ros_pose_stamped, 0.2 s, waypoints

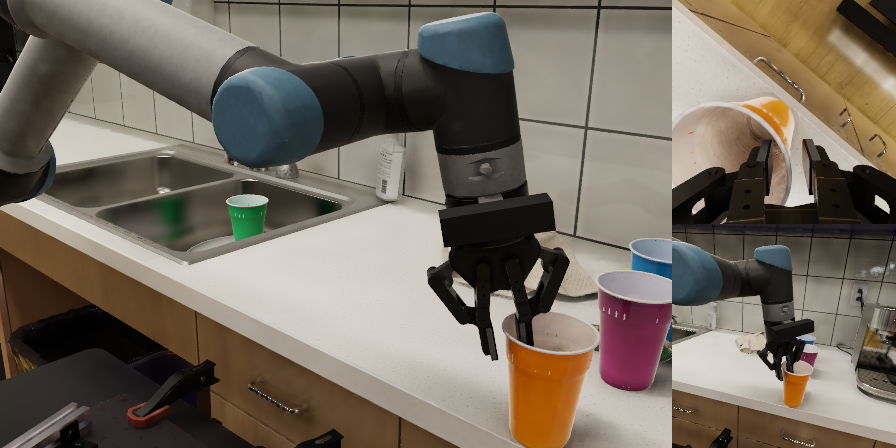R 298 -790 111, 13 -15 -98, -63 76 -20, 22. Camera -258 -1106 429, 68 67 -31, 70 -71 0
pose: {position: {x: 0.2983, y: -0.7904, z: 0.1114}, orientation: {x: -0.337, y: 0.936, z: -0.092, w: 0.037}}
gripper: {position: 0.0219}

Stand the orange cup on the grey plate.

pose: {position: {x: 0.3016, y: -0.7907, z: 0.0953}, orientation: {x: -0.338, y: 0.936, z: -0.091, w: 0.036}}
gripper: {position: 0.0222}
